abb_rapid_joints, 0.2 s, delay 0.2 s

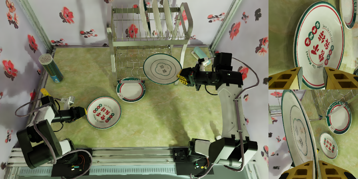R joints -9 71 75 -61 -54 39, 283 -211 300, 43 75 -49, -25 -42 -87, 5. L joints 24 72 29 -44 50 13, 207 260 63, 36 -68 -64, 3 -67 74, 29. Camera -171 0 951, 51 -1 -86, -1 -100 1
T_ROB_R: MoveAbsJ [-8.8,70.9,75.2,-61.1,-53.8,39.4], vmax, fine, tool0;
T_ROB_R: g_MoveTo 4.6;
T_ROB_L: MoveAbsJ [23.8,72.3,29.0,-43.9,50.3,13.2], vmax, fine, tool0;
T_ROB_L: g_MoveTo 29.0;

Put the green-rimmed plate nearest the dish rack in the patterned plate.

T_ROB_R: g_MoveTo 0.0;
T_ROB_L: MoveAbsJ [4.2,69.8,38.0,-44.8,28.7,6.1], vmax, fine, tool0;
T_ROB_L: g_MoveTo 30.3;
